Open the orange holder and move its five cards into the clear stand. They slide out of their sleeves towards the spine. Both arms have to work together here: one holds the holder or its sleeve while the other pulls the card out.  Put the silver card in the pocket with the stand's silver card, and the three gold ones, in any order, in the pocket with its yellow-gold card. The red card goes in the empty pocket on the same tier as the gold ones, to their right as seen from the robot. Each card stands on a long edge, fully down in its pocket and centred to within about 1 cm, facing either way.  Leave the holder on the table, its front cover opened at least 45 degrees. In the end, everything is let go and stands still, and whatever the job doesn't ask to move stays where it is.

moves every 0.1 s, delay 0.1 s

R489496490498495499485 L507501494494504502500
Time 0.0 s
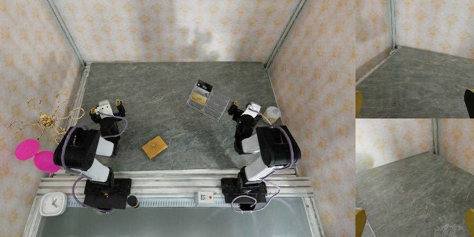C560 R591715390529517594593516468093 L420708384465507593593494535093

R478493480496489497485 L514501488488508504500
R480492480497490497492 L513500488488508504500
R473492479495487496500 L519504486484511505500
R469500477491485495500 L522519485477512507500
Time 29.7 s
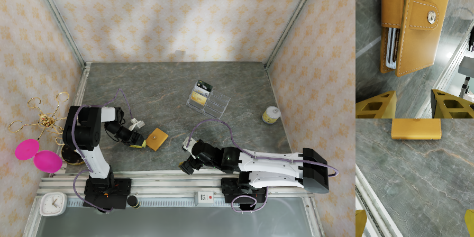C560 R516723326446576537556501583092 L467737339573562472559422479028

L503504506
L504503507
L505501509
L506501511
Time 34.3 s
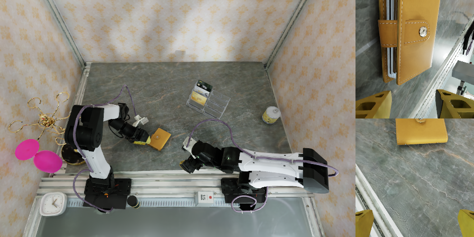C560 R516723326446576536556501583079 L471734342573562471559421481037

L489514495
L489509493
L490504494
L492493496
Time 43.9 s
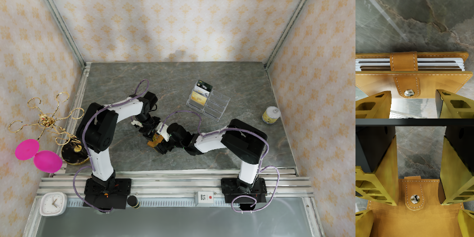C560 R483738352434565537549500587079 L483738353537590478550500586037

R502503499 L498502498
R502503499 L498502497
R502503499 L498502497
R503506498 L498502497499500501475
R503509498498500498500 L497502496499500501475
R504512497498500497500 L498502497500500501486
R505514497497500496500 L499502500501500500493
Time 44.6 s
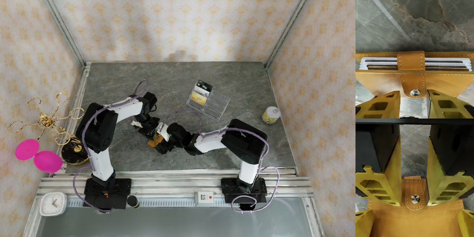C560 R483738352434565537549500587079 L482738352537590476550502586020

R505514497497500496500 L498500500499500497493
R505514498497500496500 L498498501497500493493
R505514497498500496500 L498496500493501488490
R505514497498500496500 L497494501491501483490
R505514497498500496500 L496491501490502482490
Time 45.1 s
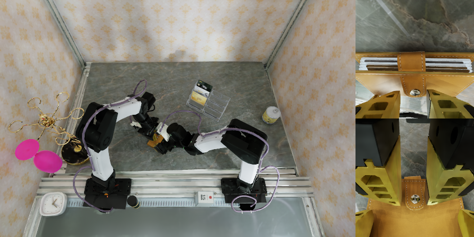C560 R483738352434565537549500587079 L482738352543587474549502587020

R505514497498500497500 L496489501491503483490
R505514497498500497500 L495488502493504486490
R505514497497500497500 L494487503495504488490
R505514497498500497500 L492487504496503491490
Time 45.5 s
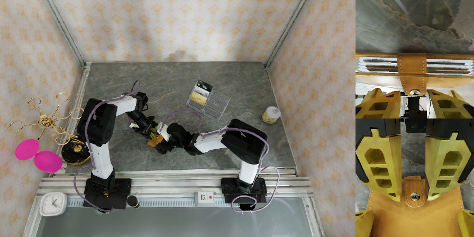C560 R483738352434565537549500587079 L482737353557575466548503588020

R505514497498500496500 L491486505498503493490
R505514497498501496500 L489486505499503495490
R506514497497501496500 L488485506500503497490
R507514497497501496500 L489486506501503498490
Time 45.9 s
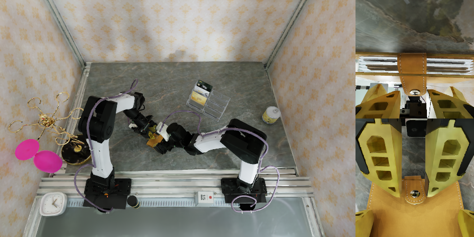C560 R483737352433565537549500587079 L480736353562570463549503587020

R508514497497501496500 L491486506
R508514496497501496500 L493487505
R509514496497501495500 L493487505
R509514496497501495500 L493487505
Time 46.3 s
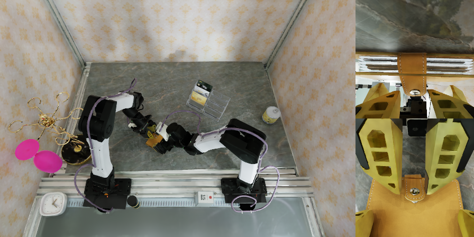C560 R482737352433564537549500587079 L480736353562569462550503587020

R509514496497501495500 L494488505
R509514495497501495500 L495489504
R510515495496501495500 L497493503
R510516495496501495500 L498495502
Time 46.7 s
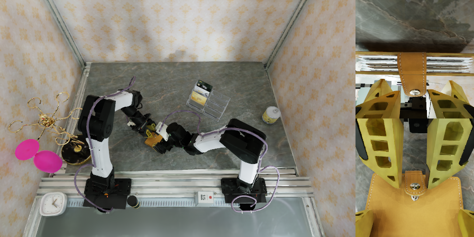C560 R482737352432563537548500588079 L478734354562569461551502586020

R511516495496501495500 L499497502500499501504
R510516494496501495500 L499498501
R510516494496501495500 L499498501500499501490
R510516494495501495500
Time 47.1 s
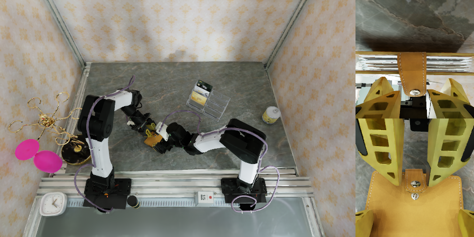C560 R482737352432563538548499588079 L478733354562569461552502585020

R511516495495502495500
R510516494495501495500
R510516494496501495500
R510516494496501495500
R510516494495501495500
R511516494495502495500
R511516494495502495500
R510516494495501495500
R509516495496501495500 L499500502500499500508
R508515496496501495500 L498501502
R507514496496501495500 L496502503
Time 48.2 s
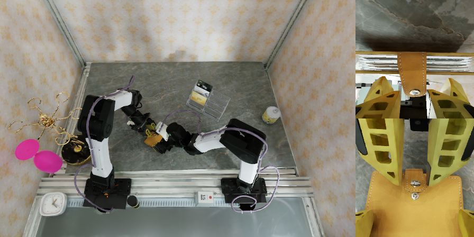C560 R482737352432563538548499588079 L478733354562569461551502586020

R506513497496501495500 L496503502
R506513497496501495500 L497504501
R506512496496501495500 L497504500501503499500
R507512496496501496500 L497504500501503499500
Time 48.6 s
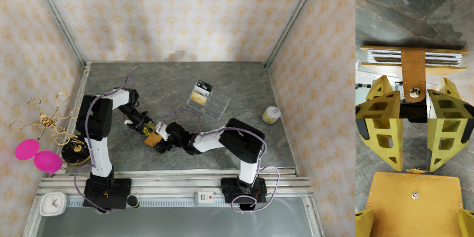C560 R481737352433564537548500588079 L475733356562570464548503587021

R507512496496501496500 L496504501500504498500
R507512496496501496500 L498505499500504498500
R507512496496501496500 L497506500500505498500
R507512496497501496500 L497508500500505498500
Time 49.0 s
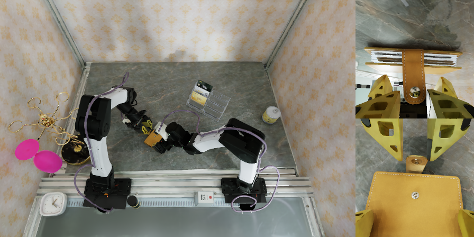C560 R481737352433564537548500588079 L473732358561571465548503588021

R507512496497501496500 L498508499500505498500
R507512496496501496500 L498510499500504498500
R508512497496501496500 L497512500500504498500
R508512496496501496500 L497512500500504499500
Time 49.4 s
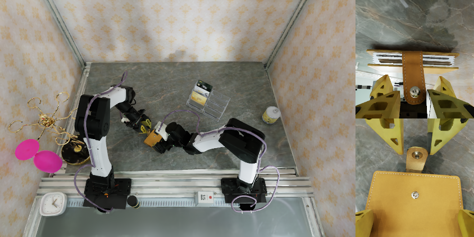C560 R481737353433564537548500588079 L471731358561571465548502588021

R507512496496501496500 L498512499500505499500
R508513496496502496500 L499512498500505499500
R508512496496502496500 L500511498500505498500
R508512496496501496500 L501511498500504498500
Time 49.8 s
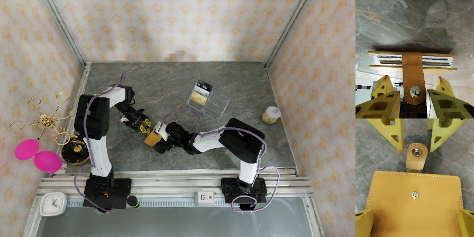C560 R481737353433564537548500588079 L471731359561571465548502588021

R508512496497501496500 L501511498499504498500
R508512496497501496500 L501511498500504499500
R507512496497501496500 L501508497500503499500
R507511496497501496500 L501505497
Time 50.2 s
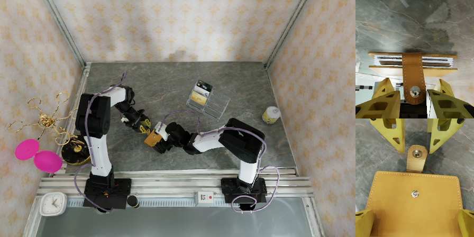C560 R481737352433564537548500588079 L470733359561570464549502587021

R507511496497501496500 L502505497
R507511497497501496500 L502505497
R508511497497501496500 L501505497
R507511497497501496500 L501505497
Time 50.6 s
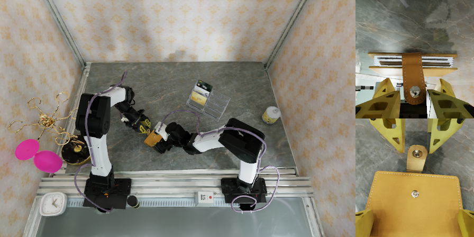C560 R481738352433564537548500588079 L470733359561570464550501587021

R507511496497501496500 L501505497
R507511496497501496500 L501505497
R507511496497501496500 L501505497
R507511497497501496500 L501504498
R507511497497501496500 L500504498
R507511497497501496500 L500504498
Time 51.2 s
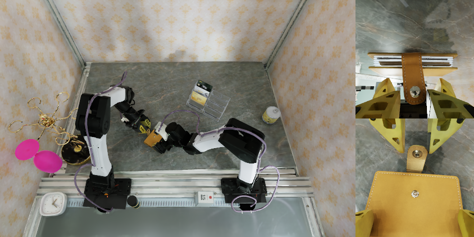C560 R481738352433564537548500588079 L471733359562570464550500586021

R507511496497501496500 L500504498
R507511496497501496500 L500504498
R507511496497501496500 L500504498
R507511497497501496500 L500504498
R507511497497501496500 L500504498
R504503499499501498514 L500504498499500501514
R500496500500500501514 L500504498499500501507
R498490500501500502509 L500496500500501500500
R496484500502499504500 L500482505504501497500
